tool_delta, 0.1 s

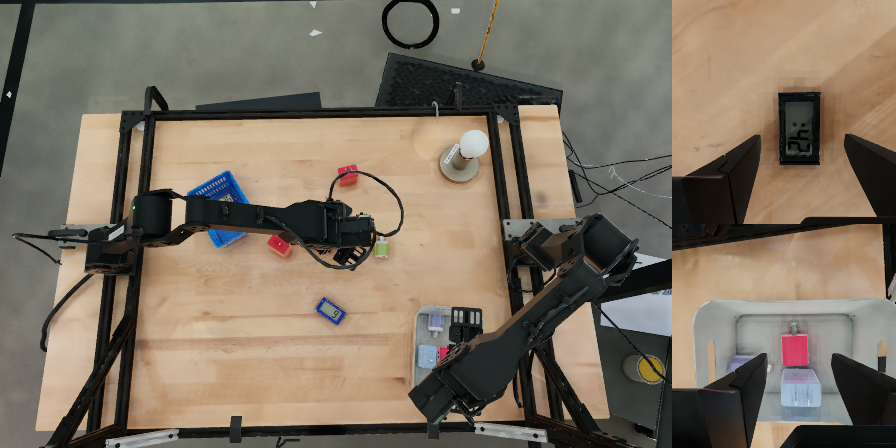R 252 871 -32, 26 97 0, -9 2 -100, 44. L -9 953 223, 13 97 19, 81 1 -58, 58. Camera 996, 1 97 26, 100 -1 0

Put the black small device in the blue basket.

R500500500 L501499514500500500501
